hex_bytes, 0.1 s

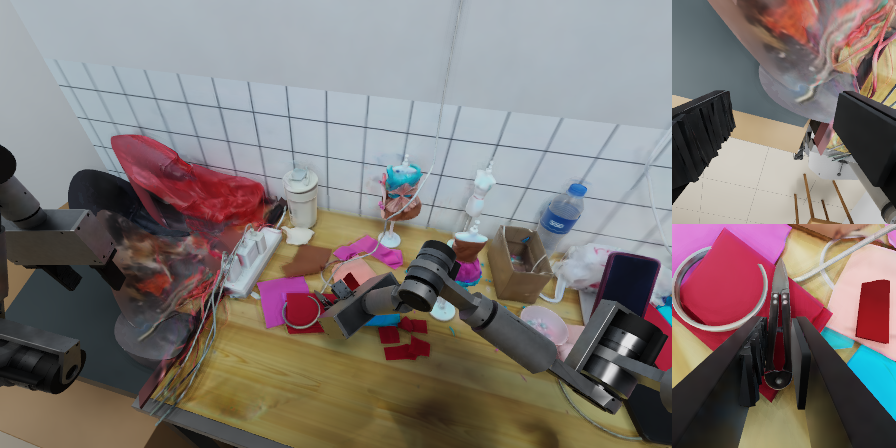R 2 613 379, -38 82 44, 76 0 65, 17. L -438 479 354, 0 100 8, 100 0 1, 72. Base. Camera 648, 0 69 73, 100 -1 0

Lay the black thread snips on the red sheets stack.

800800800800800800970800800800800800800000800800800
